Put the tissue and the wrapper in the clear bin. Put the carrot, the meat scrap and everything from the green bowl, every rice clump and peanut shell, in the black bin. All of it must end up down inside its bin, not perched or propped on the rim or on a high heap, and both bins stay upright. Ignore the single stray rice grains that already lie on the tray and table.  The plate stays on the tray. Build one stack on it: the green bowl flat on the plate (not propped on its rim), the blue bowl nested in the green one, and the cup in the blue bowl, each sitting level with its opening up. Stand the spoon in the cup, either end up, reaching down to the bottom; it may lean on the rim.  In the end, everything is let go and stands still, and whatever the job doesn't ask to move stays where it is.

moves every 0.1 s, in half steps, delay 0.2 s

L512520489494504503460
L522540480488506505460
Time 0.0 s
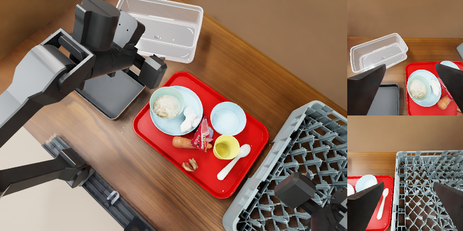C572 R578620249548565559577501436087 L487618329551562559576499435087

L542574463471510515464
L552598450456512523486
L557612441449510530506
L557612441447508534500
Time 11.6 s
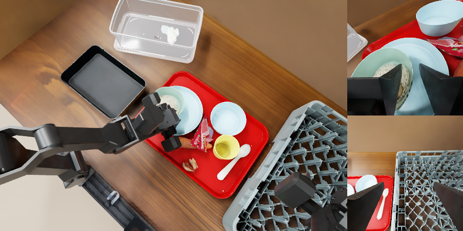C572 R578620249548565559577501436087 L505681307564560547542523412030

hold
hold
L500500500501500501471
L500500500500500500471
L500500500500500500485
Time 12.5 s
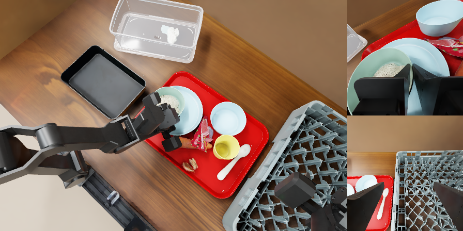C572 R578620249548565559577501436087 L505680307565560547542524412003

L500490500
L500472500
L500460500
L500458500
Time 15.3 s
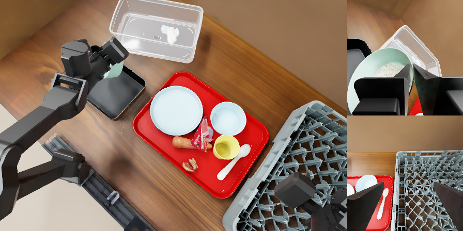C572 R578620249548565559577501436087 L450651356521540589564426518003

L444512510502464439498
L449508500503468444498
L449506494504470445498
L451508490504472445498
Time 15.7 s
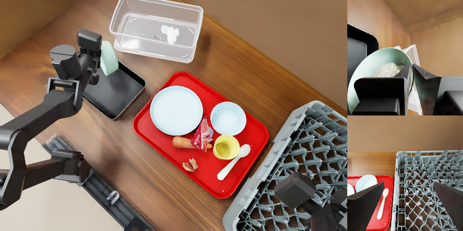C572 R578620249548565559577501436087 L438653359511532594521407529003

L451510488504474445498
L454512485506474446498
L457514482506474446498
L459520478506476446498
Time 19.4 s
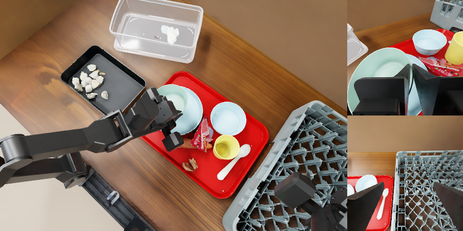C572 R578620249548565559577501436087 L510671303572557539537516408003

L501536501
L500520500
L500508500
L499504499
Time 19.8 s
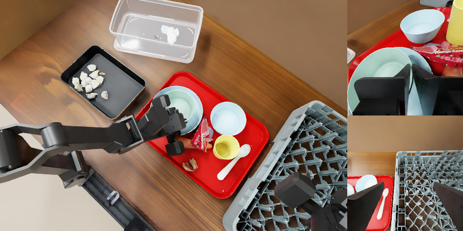C572 R578620249548565559577501436087 L512680302572559537529523407003

hold
hold
L500502500500500500516
L499500501500500500516
L493486498500500500514
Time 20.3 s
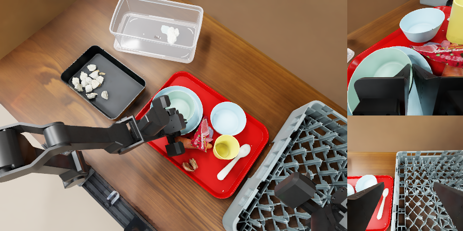C572 R578620249548565559577501436087 L512680301572559537529523407004

L489470494
L488464492
L489462494
L493478498
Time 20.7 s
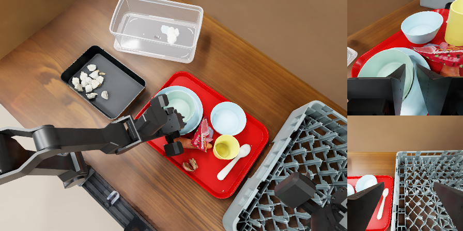C572 R578620249548565559577501436087 L510676301572559537529523407018

L499492499
hold
hold
hold
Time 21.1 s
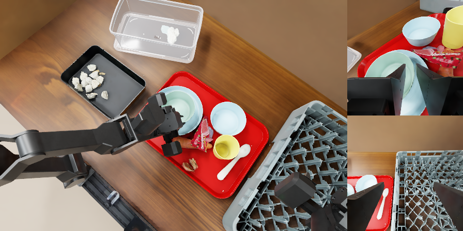C572 R578620249548565559577501436087 L509673300572559537529523407018

hold
L514500509493498501513
L530500519487496504513
L551492532470490508500
L566490537454486512500
L571486543445480514500
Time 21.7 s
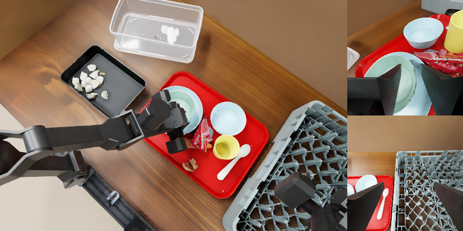C572 R578620249548565559577501436087 L515672304569564534531516406029

L570488542445480517500
L570490542454482515500
L571492541461482511500
L556496533474488507500
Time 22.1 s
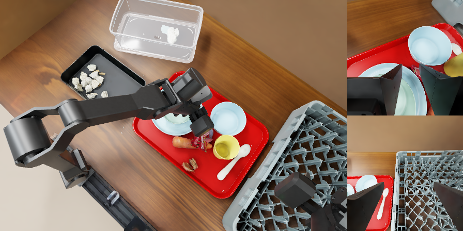C572 R578620249548565559577501436087 L529670312557581516545486412029

L541496525486494505500
L521502514494498503500
L507502505
hold
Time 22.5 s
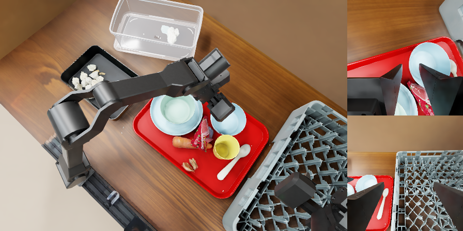C572 R578620249548565559577501436087 L538670318553584509551477417029

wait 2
L504518499
L510536496
L514548495
L514548495
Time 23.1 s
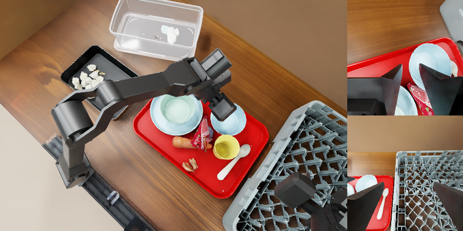C572 R578620249548565559577501436087 L539673317553584509551477417029

L510534496
L507520499
L504508502
hold
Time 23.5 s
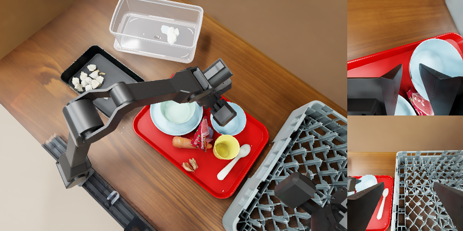C572 R578620249548565559577501436087 L541680316553584509551477417029

hold
hold
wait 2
L500500500500500500471
L500498500500500500471
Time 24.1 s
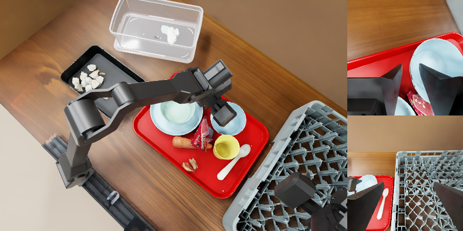C572 R578620249548565559577501436087 L541681316553584509551477417029

L500500500500500500485
L500500500
hold
hold
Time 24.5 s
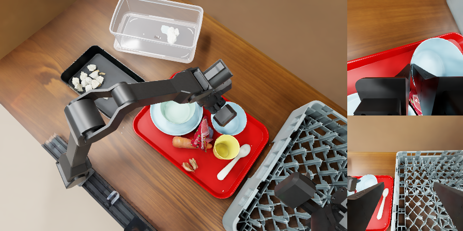C572 R578620249548565559577501436087 L541681316553584509551477417002

L500494500
L500488500
L500474503
L503460506
L507458507
L508464509
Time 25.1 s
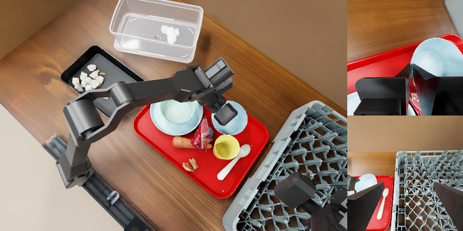C572 R578620249548565559577501436087 L541677317552585509551477417002

L505480506
L501496501
hold
hold
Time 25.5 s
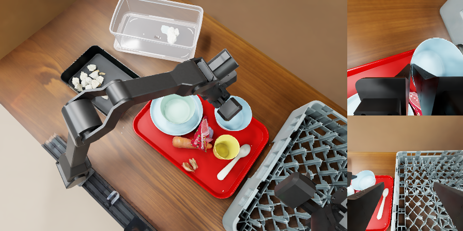C572 R578620249548565559577501436087 L543672318553585509551477417002

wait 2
L479486500500496500499
L456474502500492500499
L419462506500482500499
L391456507499474501499
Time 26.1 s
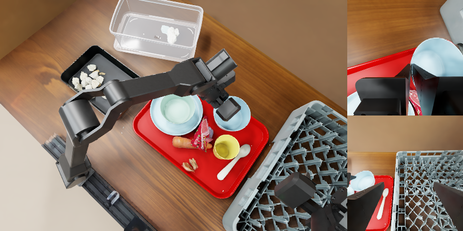C572 R578620249548565559577501436087 L539670318553584510553477418002

L373462509499464501499
L368470509499458501499
L364492507500454500499
L364508510500452500499
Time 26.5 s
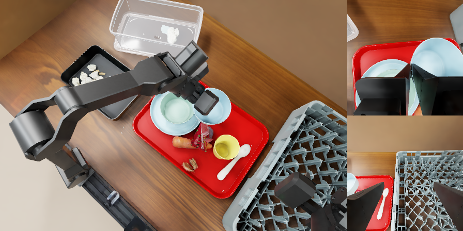C572 R578620249548565559577501436087 L515661320548585522570477432002

L396542507500462500499
L433562506500472500499
L470568503500486500499
L491560502
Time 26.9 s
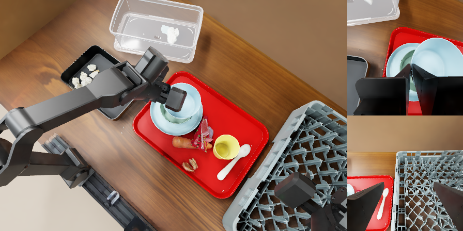C572 R578620249548565559577501436087 L494667321541585534586478453002

L501540501
L501524501
L500510500
L499504499
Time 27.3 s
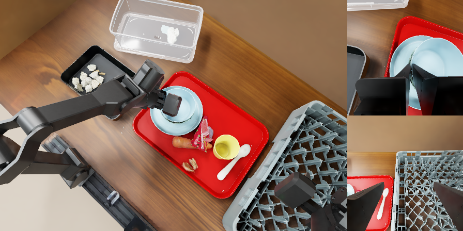C572 R578620249548565559577501436087 L493676321540585535587478455002

hold
hold
L500500500500500500517
L499500501500500500517
L496484498500500500515
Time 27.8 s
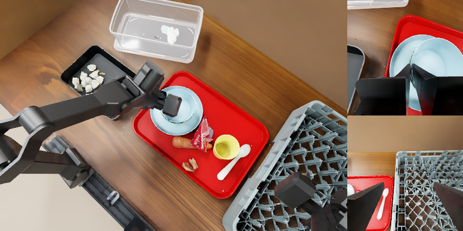C572 R578620249548565559577501436087 L493676321540585535587478455004

L495470494
L495460494
L495460494
L497476497
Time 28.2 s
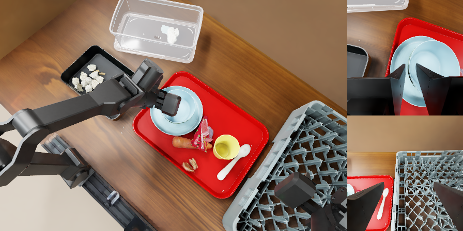C572 R578620249548565559577501436087 L492672321540585535587478455018

L499492499
hold
hold
hold
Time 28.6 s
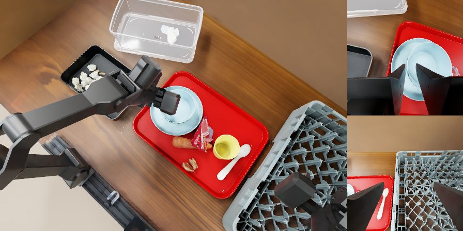C572 R578620249548565559577501436087 L492669320540585535587478455018

hold
L525498483500510500511
L550494466500520500511
L584490441498536504500
L606486426498544510500
L616482417496554520500
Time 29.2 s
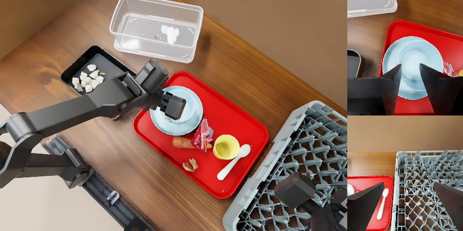C572 R578620249548565559577501436087 L501668314543585530581478445028

L616478417496560528500
L613478420499554523500
L615482418499544514500
L591490434498530507500
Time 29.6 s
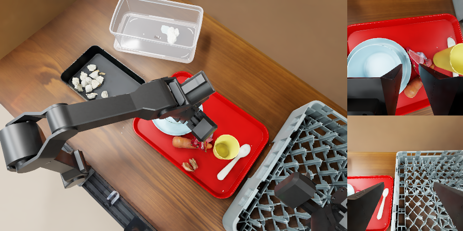C572 R578620249548565559577501436087 L524664297538592511555487418028

L569490451498520504500
L532498476500510503500
L510498493
hold
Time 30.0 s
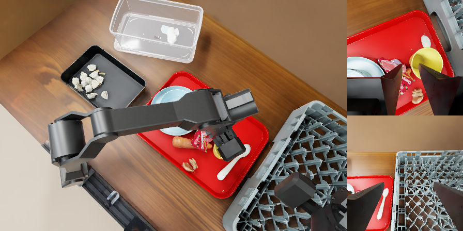C572 R578620249548565559577501436087 L539662287536593504542488410028

hold
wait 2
L504520499
L509538498
L509550498
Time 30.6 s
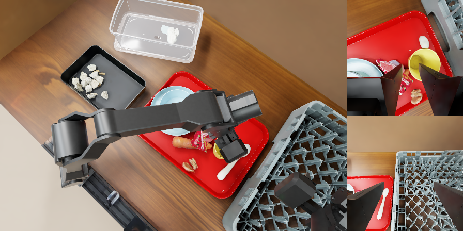C572 R578620249548565559577501436087 L539663287536593504543488410028

L509550498
L506536497
L503522500
L501508499
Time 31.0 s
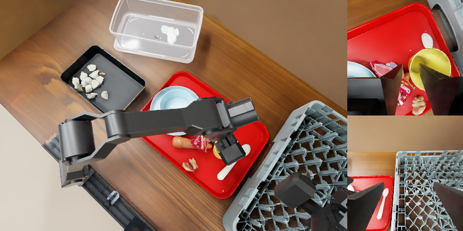C572 R578620249548565559577501436087 L540673286535593504542488410028

hold
hold
hold
hold
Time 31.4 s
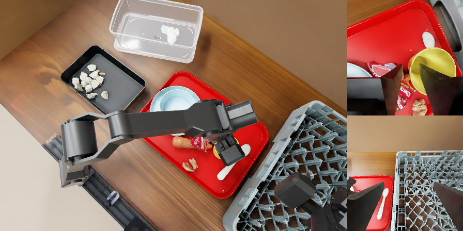C572 R578620249548565559577501436087 L540674286535593504542488410028

L501500501500498500472
L501500501500500500472
L500500500500500500487
hold
hold
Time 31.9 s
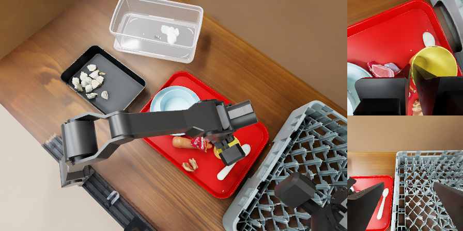C572 R578620249548565559577501436087 L540674287535593505543488410002

hold
L500494500
L500488500
L500474500
L500462500
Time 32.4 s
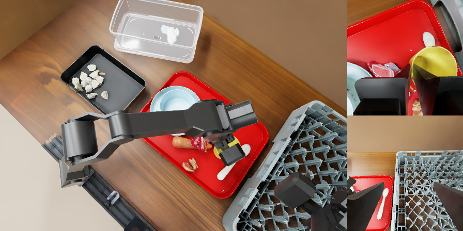C572 R578620249548565559577501436087 L540673286535593505543488410002

L500460500
L499464499
L500480500
L500492500
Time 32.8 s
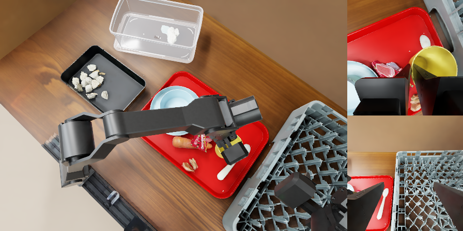C572 R578620249548565559577501436087 L540666286535593505543488410002

hold
hold
L487486512500496500499
L472474520500494500499
L447456543500486500499
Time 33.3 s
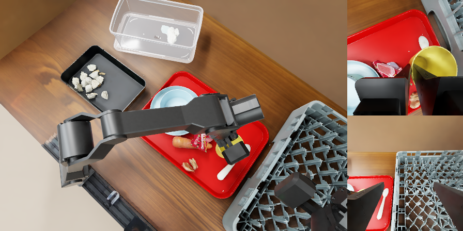C572 R578620249548565559577501436087 L540665287535593505543488410002

L428444557500480500499
L411446569500474500499
L405452574500472500499
L402466577500470500499
